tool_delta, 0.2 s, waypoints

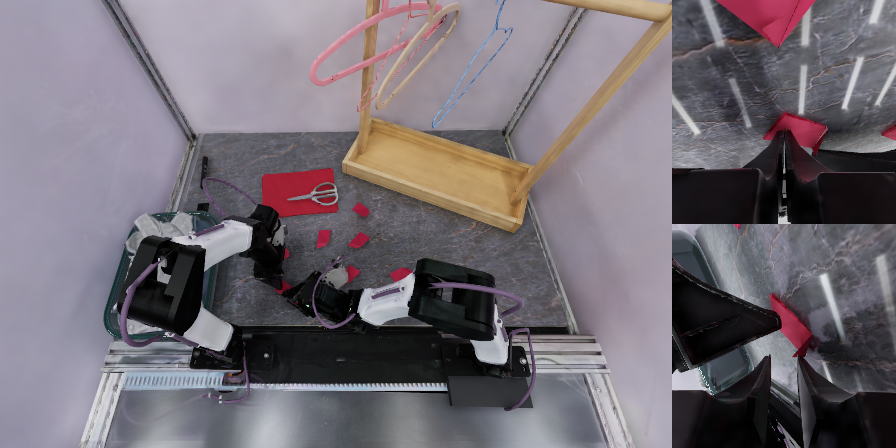R -144 829 254, -61 58 54, 47 81 -35, 19. L -179 841 291, 20 98 -3, 98 -20 -3, 0. Camera 857, -2 87 49, 100 3 0

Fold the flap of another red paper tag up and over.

R498504509500500500497 L502496505503501500500
